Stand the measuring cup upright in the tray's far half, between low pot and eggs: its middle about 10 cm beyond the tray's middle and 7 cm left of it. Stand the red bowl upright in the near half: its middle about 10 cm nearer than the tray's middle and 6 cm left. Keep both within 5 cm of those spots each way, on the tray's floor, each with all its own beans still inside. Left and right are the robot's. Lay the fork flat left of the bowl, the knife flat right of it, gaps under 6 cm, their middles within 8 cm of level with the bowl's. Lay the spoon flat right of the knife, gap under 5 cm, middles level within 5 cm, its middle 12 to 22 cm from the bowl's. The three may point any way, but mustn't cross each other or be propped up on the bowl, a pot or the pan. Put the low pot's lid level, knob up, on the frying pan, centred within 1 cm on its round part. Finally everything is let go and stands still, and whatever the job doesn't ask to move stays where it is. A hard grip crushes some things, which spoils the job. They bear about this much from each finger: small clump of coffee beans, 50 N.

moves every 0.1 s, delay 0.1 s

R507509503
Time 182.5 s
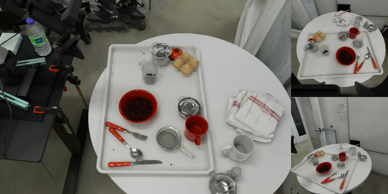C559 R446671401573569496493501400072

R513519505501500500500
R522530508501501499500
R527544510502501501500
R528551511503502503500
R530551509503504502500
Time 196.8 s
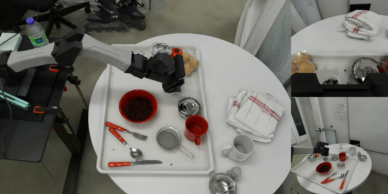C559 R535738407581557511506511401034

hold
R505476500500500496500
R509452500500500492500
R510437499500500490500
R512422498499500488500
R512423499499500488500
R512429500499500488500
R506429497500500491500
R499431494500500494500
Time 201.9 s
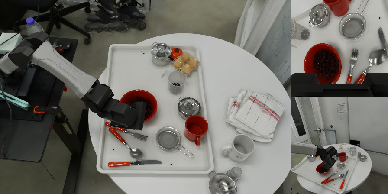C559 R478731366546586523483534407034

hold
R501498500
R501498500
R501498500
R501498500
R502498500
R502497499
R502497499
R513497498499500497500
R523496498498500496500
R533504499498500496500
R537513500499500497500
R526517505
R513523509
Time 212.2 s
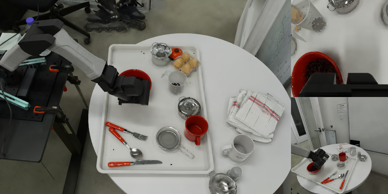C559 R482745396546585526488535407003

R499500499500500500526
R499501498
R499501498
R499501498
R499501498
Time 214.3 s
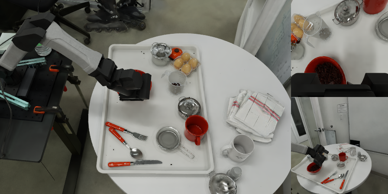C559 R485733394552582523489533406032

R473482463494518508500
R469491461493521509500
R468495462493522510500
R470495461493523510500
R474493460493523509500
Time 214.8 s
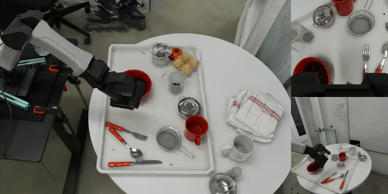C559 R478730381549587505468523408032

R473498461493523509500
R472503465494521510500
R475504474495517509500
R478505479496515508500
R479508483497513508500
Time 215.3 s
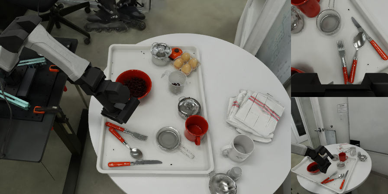C559 R471733367540591486446511417032

R480509485498512508500
R480510486499511508500
R481512488500509507500
R483512493501507507500
R484513495501506507500
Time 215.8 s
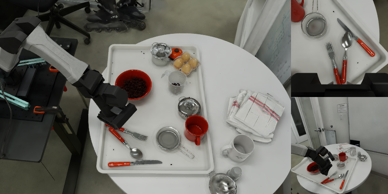C559 R468733361535591477436505423032

R485515496501506507500
R485515495501506506500
R486515494501506506500
R487514494501505505500
R489512496502504505500
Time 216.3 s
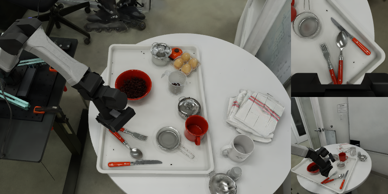C559 R466735359531591474433502426032

R491510498502503504500
R492508499502503504500
R492507500502503503500
R492507500502502503500
R492507500502502503500
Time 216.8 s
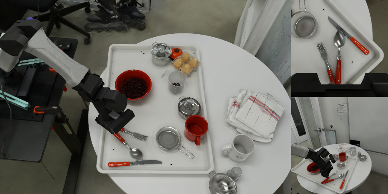C559 R465736358530592473431501427032

R493507500502502503500
R493506501502501503500
R495504502
R498501502
hold
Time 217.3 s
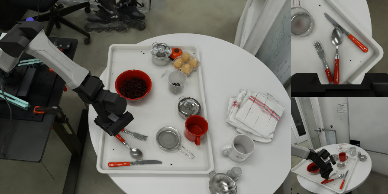C559 R464738358527593474430501429032

hold
hold
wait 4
R512501495499500498500
R523504490499500497500
R531512486499501497500
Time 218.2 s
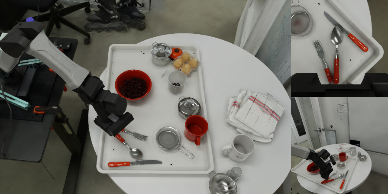C559 R464739358526593475430500429032

R532515485498501496500
R526514487499501497500
R517514491
R513512493
R509509495499501497500
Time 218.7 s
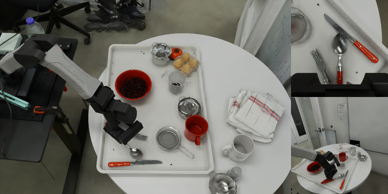C559 R471748355525593475430500429032

R511505494498501496500
R511504494498501496500
R512503493498501495500
R512503493497500495500
R511503494497500495500
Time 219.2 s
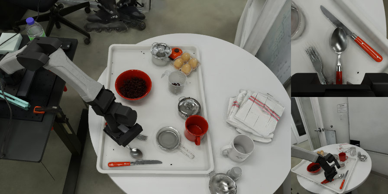C559 R470752355523594476429499429032

R510504494498500496500
R509505495498500496500
R508504495498500496500
R509501495498500496500
R509498494498500496500
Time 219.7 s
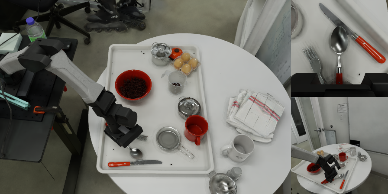C559 R470754355523594476429499429032

R509498495498500496500
R509498495498500496500
R509498495498500496500
R508499495498500496500
R506499496498500497500
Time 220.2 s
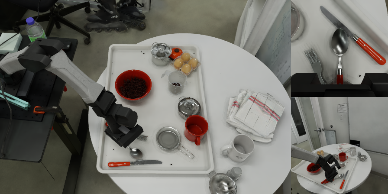C559 R471754355525594475429500429032

R503500497
hold
R498501500
R497501500
R496501501
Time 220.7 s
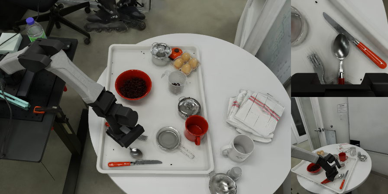C559 R473754354528592474429501429032

R496501501
R497501501
hold
hold
hold
R500499500500500501468
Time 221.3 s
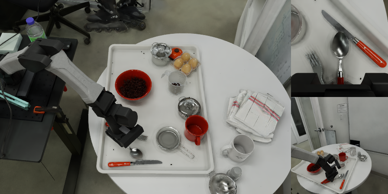C559 R472754354527593474429501429032

R500499500500500500468
R500499500500500500482
R500499500501500500489
R500499500501500500489
R500499500501500500489
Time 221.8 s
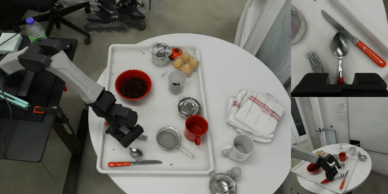C559 R472754354527593474429500430012

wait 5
R501499501
hold
hold
hold
hold
R502499500
R502499500
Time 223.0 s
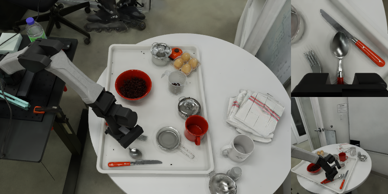C559 R472754354526593474429500430012

hold
R509479496498500495490
R516459493496500491490
R517447493495500491490
R517435493495500491490
R519433501495493491490
R519439510496486493490
R515453519496480495490
R513464525497476498490
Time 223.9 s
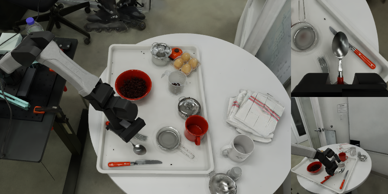C559 R476740352533590473432503426012

R512474531497473499490
R512479532497472500490
R512486531498472500490
R511493529498472501490
R511498528498473501490
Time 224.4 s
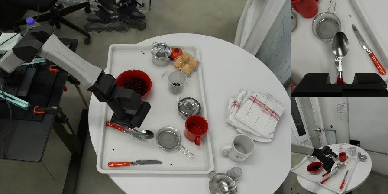C559 R479738362537591483457501410012

R511504528499472502490
R509516528499474502490
R506526525499477503490
R502529521500482503490
R501526515500487501490
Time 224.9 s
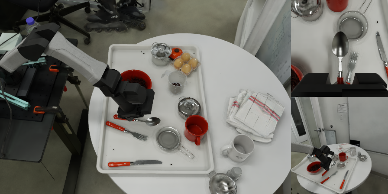C559 R482741370538592494485500401012

R502520509499492499490
R503516506499494498490
R502517507499496498490
R500518507499496499490
R498519508499497500490
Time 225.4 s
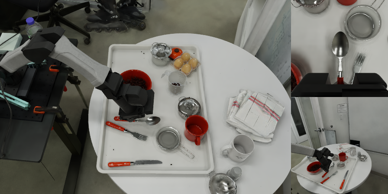C559 R482746372538593497491501400012

R498518508500497500490
R498518508
R498518508
R498516507
R499513507
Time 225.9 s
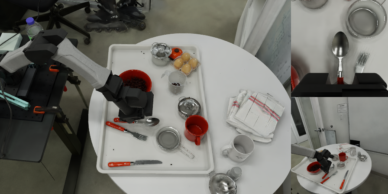C559 R481750372537593498492501400012

R499510507
R499509507
R499509507
R499509507
R499507506
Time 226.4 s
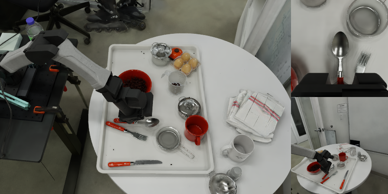C559 R481751372537593498492501400012

R501504504
R501502502
hold
hold
hold
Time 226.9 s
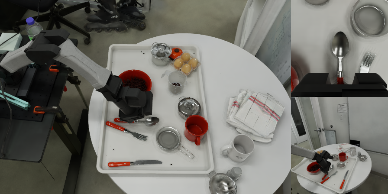C559 R481753374538593498494501400012

hold
R499500499500500501514
R499500500500500501514
R499500499500500501514
hold
hold
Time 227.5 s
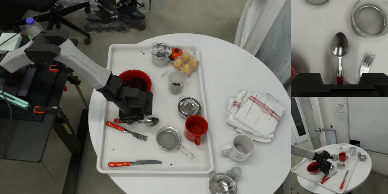C559 R481753374538593498494501400026

hold
hold
hold
R500498500
R500498499
R501498499
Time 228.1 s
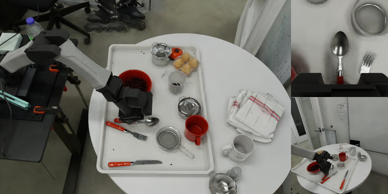C559 R481753374537593499494501400025

R501498499
R501498499
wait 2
R508479497498500495500
R516459495497500491500
R516448495497500490500
R517438495497500490500
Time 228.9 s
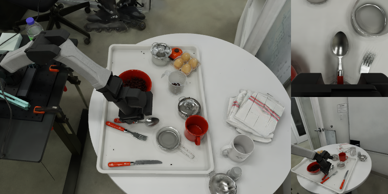C559 R481752374537593499494501400025

R512432481495499490500
R505434468493499492500
R495446459492498494500
R488457451491498496500
R486465451491497498500
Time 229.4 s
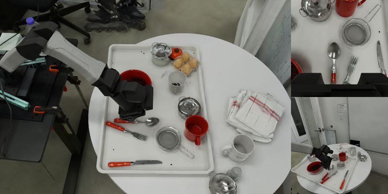C559 R483737367543590495496496400025

R485474455492496499509
R487478457492495500509
R488482458492495500505
R487487460493496500500
R487494465494496501500
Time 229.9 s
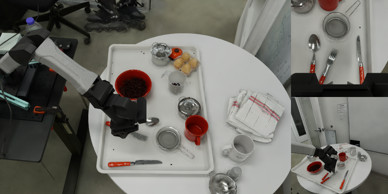C559 R476734349541591490500489401034

R486500472495497502500
R489502478496497502500
R491504482497497502500
R493504487498498502500
R493506489
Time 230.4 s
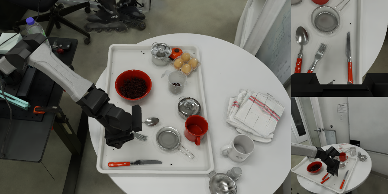C559 R472734340540591487504484401034

R493506490
R493506490
R493506489499500501500
R493507490
R493508491499499501500
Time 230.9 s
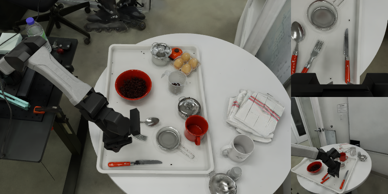C559 R470736337539591487505484401034

R495507493
R497505494
R497504496
R498504497
R498503497
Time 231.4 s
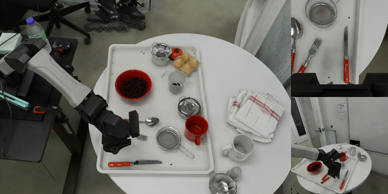C559 R469737336538592487506483402034

R498503497
R498503497
R499503498
R500503499
R500503500
R500503501
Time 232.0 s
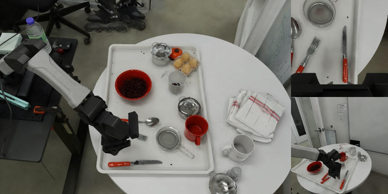C559 R469737335538591486506483402034

R500502501
hold
hold
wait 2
R508500495499500499500
R516499489498500498500
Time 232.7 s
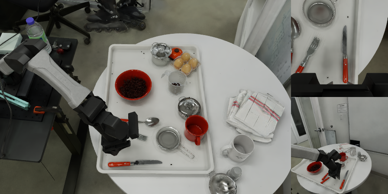C559 R469738335538591486506483402034

R525506483498500497500
R531508479498500497500
R523502485
R515505489
R509507492
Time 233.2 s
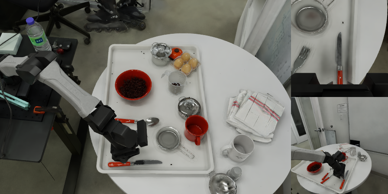C559 R478744329541590484505481402034

R509505493
R502508497
R497507500
R496506500501500502500
R497506500
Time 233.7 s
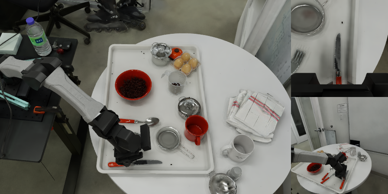C559 R480749328541590485505481402034

R496508500
R496508499501500502500
R497507499
R497508499
R497507499501501501500
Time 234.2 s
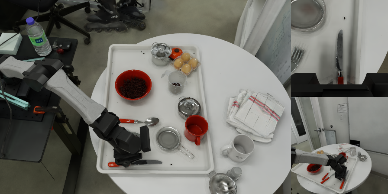C559 R479752329539591486506482402034

R498505498
R499503498
R500501498
R500500498
hold
R500500498
R500500498
R500500498
R500500498
R500500498
R500501498
R500500498
R500500498
R500500498
R500500498500501500466
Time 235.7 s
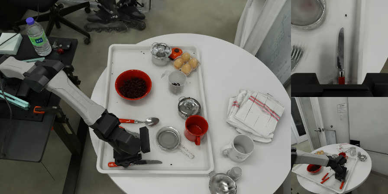C559 R478754329538591486506483402034

R500500498500500500466
R500499498500500500481
R501498497499500500489
R501498497499501500489
R501498497499501500489
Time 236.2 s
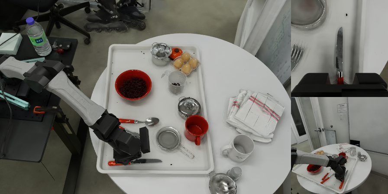C559 R478754329538592487506484402012

R500498499
R500498499
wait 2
R506477496497500496490
R513455491495500492490
R514444491494500492490
R515432490494500491490
R513419497495500491490
